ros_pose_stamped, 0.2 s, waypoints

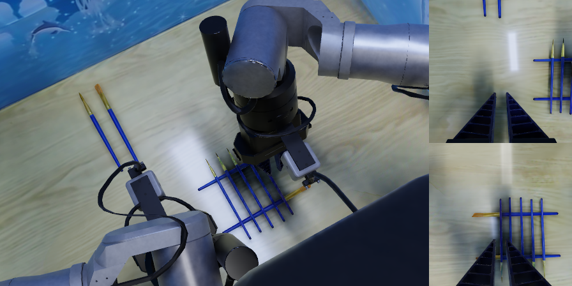R 282 -160 60, -44 0 -90, 0 100 0, 18. L 269 41 76, 34 -1 -94, 0 -100 1, 18. Camera 149 30 874, 26 -14 -95, -48 -88 0
right_pose: {position: {x: 0.2820, y: -0.1597, z: 0.0595}, orientation: {x: 0.002, y: -0.974, z: 0.001, w: 0.225}}
right_gripper: {position: 0.0175}
left_pose: {position: {x: 0.2689, y: 0.0405, z: 0.0759}, orientation: {x: 0.985, y: 0.001, z: 0.174, w: 0.004}}
left_gripper: {position: 0.0177}

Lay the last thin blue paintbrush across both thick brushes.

right_pose: {position: {x: 0.2815, y: -0.1638, z: 0.0674}, orientation: {x: -0.002, y: -0.974, z: 0.000, w: 0.225}}
right_gripper: {position: 0.0396}
left_pose: {position: {x: 0.2687, y: 0.0407, z: 0.0758}, orientation: {x: 0.985, y: 0.001, z: 0.174, w: 0.003}}
